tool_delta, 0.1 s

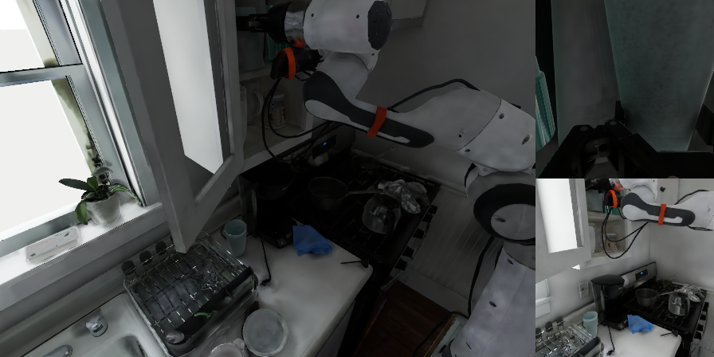R -57 27 719, -70 3 71, -71 1 -70, 64. Camera 855, 0 56 83, 100 0 0

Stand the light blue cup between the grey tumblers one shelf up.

R505507508497499501514
